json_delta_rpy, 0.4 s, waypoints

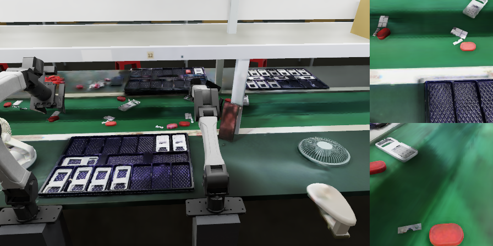R 616 -412 52, 42 -77 -48, -89 -46 -4, 74. L 338 302 217, 74 -3 -67, -3 -100 1, 73. Camera -635 -169 677, 88 -5 -48, -6 -100 0

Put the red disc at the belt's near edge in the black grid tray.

{"right": {"position": {"x": 0.5, "y": -13.7, "z": -0.3}, "rotation": {"roll": 0.0, "pitch": 0.1, "yaw": 0.2}}}
